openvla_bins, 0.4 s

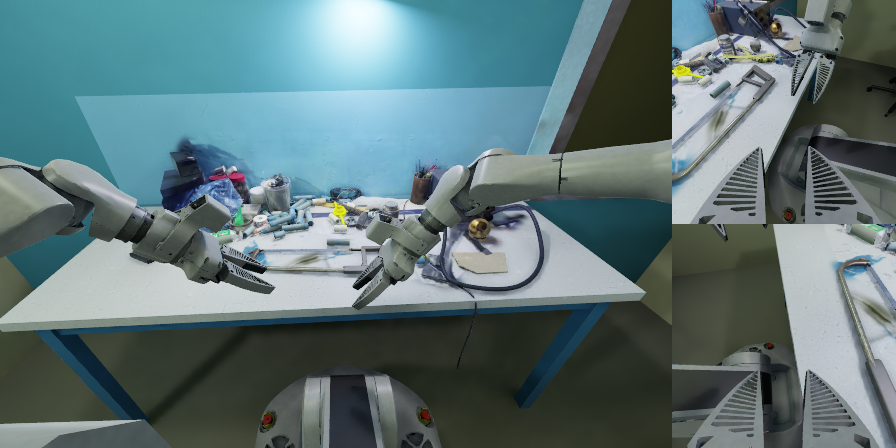R 55 172 663, -56 71 43, 7 -48 88, 57. L -156 116 580, 61 46 65, 45 48 -76, 57. Base. Camera 577, -1 -84 -54

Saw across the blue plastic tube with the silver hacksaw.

128 128 128 128 128 128 122 128 128 128 128 128 128 122 144 129 128
